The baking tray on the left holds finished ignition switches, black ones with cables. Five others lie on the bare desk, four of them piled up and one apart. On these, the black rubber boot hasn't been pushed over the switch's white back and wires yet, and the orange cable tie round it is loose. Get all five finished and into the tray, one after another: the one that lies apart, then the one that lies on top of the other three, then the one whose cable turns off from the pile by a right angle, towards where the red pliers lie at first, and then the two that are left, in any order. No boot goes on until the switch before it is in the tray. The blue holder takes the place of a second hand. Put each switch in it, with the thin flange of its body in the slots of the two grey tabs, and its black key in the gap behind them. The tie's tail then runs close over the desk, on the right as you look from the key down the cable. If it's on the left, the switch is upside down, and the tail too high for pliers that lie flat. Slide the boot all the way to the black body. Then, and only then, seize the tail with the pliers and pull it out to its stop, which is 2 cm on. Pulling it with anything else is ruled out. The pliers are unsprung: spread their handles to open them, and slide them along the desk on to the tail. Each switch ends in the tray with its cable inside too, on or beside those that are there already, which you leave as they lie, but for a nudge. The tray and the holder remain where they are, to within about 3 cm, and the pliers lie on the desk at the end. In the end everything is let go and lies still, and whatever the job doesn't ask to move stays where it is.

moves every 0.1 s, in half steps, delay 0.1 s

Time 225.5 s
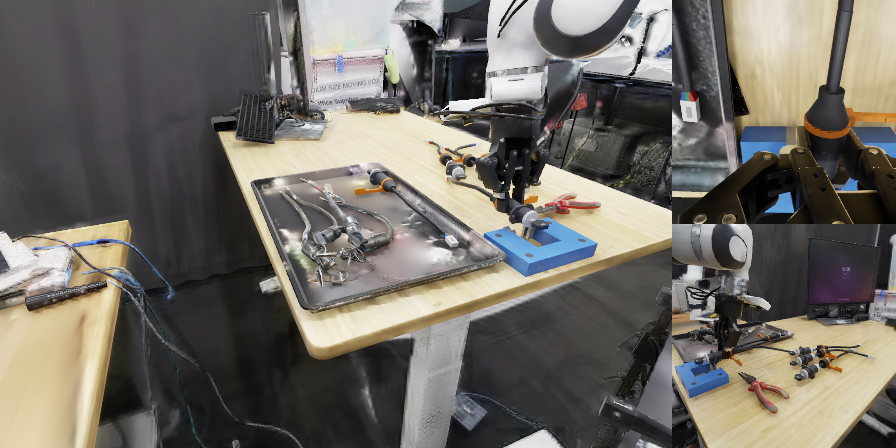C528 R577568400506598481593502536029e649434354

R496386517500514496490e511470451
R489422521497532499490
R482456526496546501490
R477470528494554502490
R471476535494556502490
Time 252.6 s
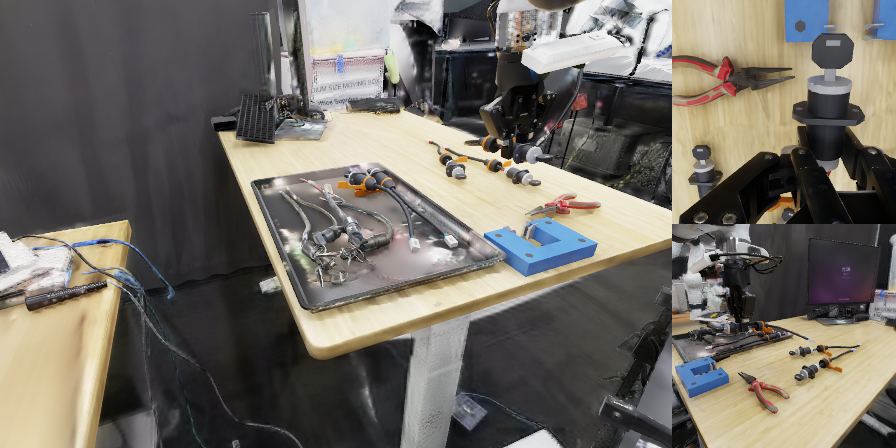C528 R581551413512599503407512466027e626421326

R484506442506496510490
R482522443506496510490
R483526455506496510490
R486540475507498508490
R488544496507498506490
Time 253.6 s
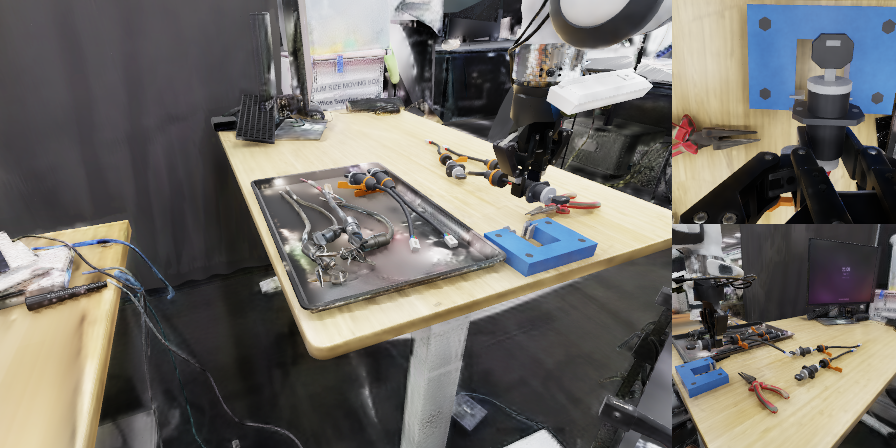C528 R580561396507600502408507462027e626419321

R486530525507504502490
R486528525507504502490
R487526527508506503490
R487524527506506504490
R487524527506504504490
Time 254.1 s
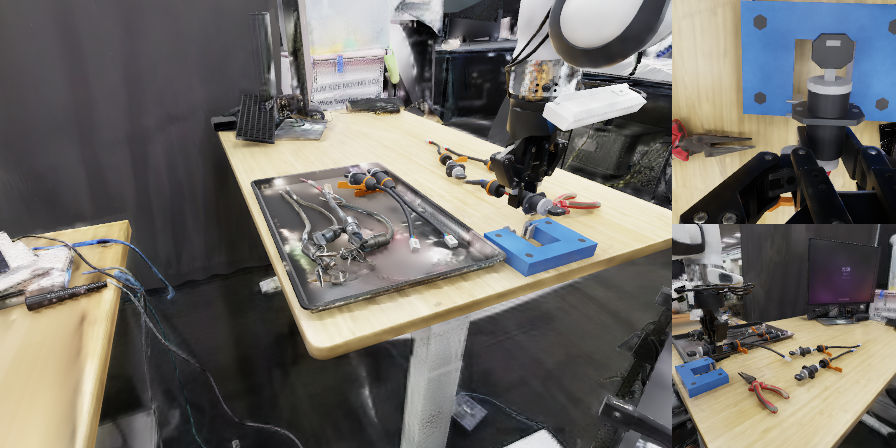C528 R579566396507600502408507461027e625420325

R489518528507504502490
R489512528507504502490
R487508528508506503490
R487504528508506503490
R487504528508506503490
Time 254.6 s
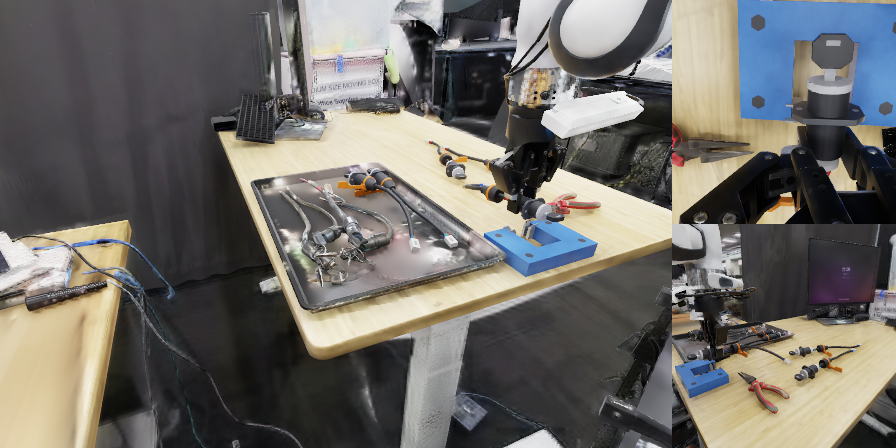C528 R579568396507600502408508461027e624421327

R487504528508504503490
R490504523505504502490
R491504516
R491502510
R491500505
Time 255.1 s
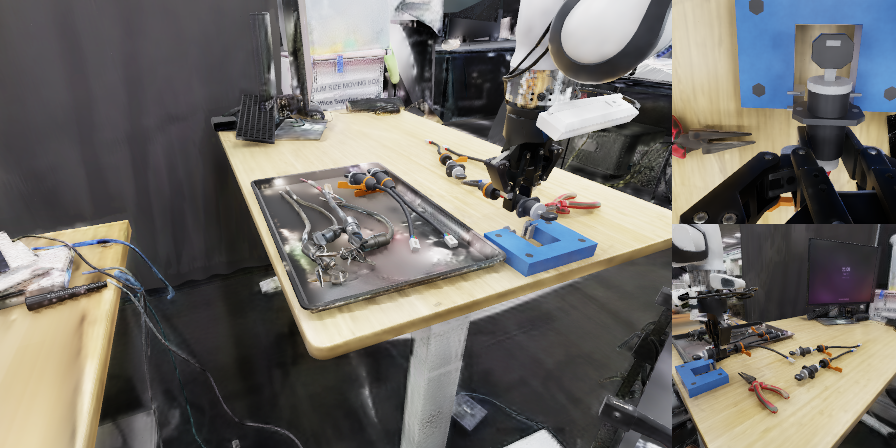C528 R578568399506600505407508464027e624421328

R494500502
hold
hold
hold
hold
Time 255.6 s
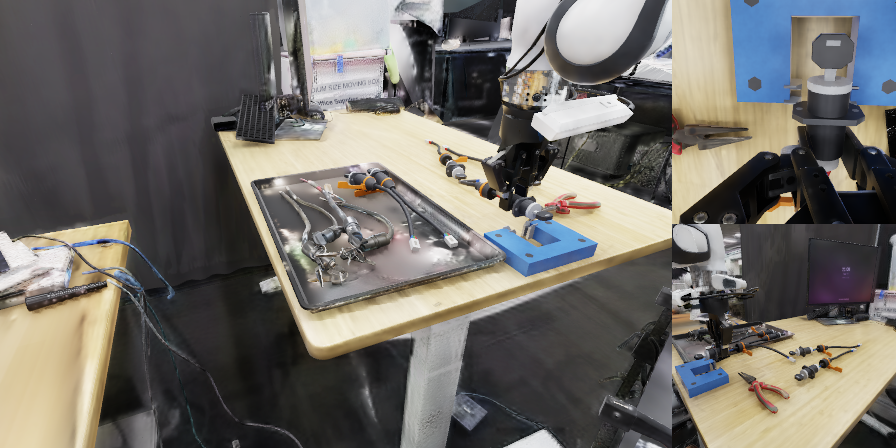C528 R577568400506600505407507464027e624422329

R503498497
R504498499
R504498499
R503498497
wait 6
R501506497
R501512497
R501516497503500501490
R502520499
R498526501
R497528503
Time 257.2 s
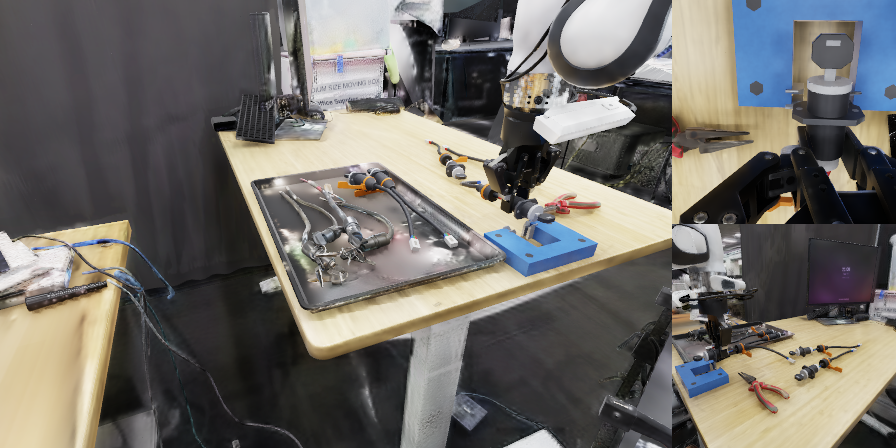C528 R578569399507600506407508463027e624422329

R495524504
R495520504
R493514505
R493510505
R493510505
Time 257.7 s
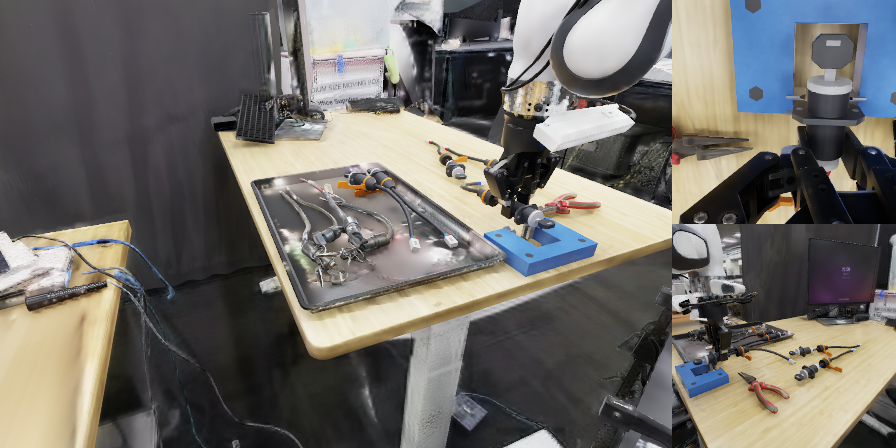C528 R579571399507600506407508463027e623423331

R493510505
R495510504
R497508503
R499504503
hold
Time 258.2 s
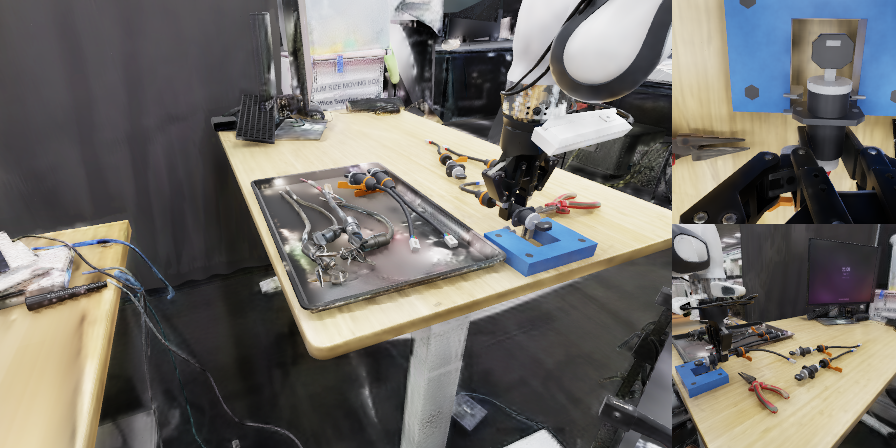C528 R578573399505600506407507464027e623423332

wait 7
R500504500
R500508500
R500514500
R499518498
R499524498
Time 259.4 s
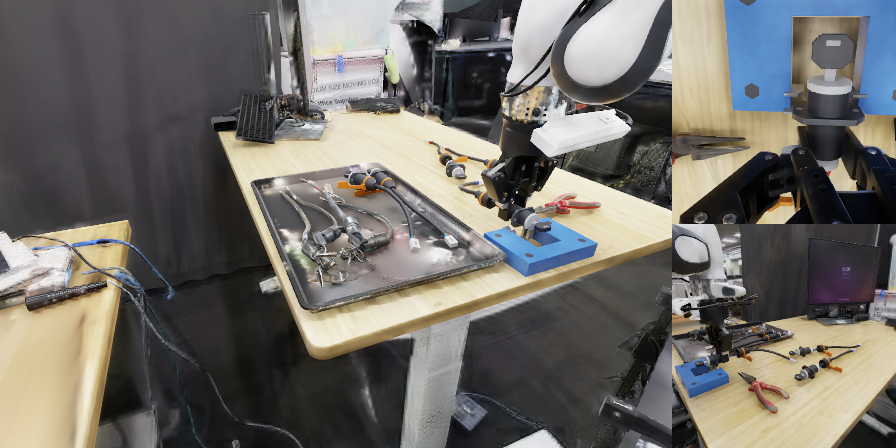C528 R578573400506600507407508464027e623423333

R497526499
R497522499
R497522499
R497524499
R497520499
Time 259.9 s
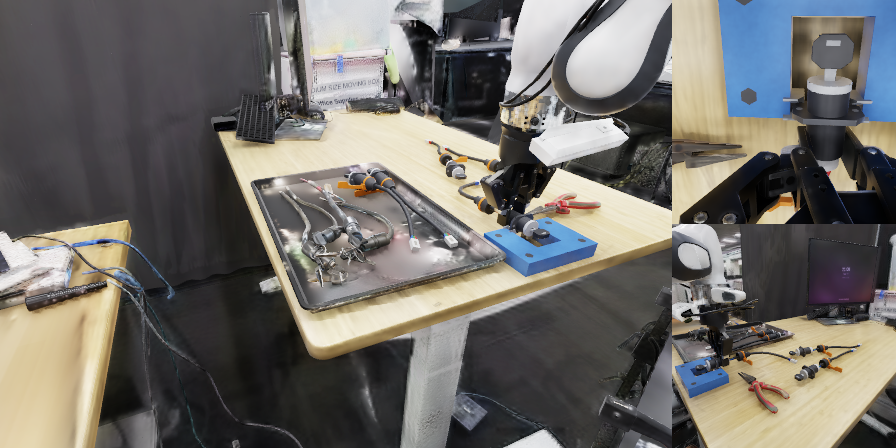C528 R578576400505600507407508464027e622424336

R497522499
R497524499
R498522501
R498516501
R498512501
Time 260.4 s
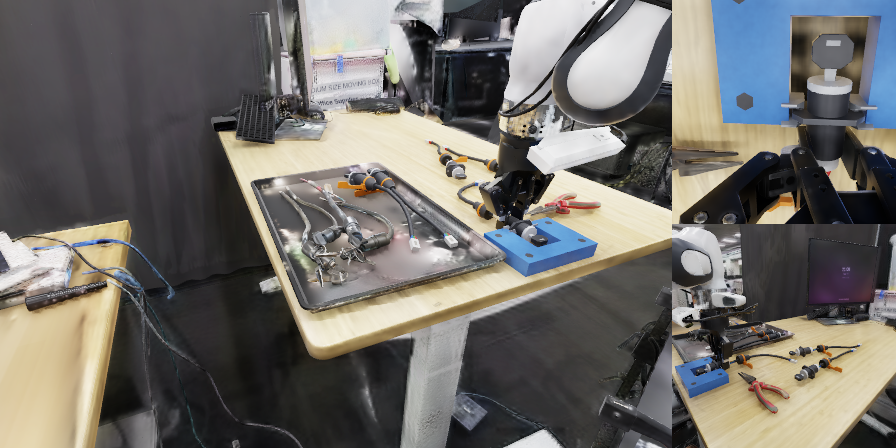C528 R578579400505600507407508464027e621426338

R497508499
R499506498
R499506498
R499506498
R499506498
R499506498
R499506498
R499506498
R501506497
R501506497500500500514
R501506497500500500513
R501506497500500500513
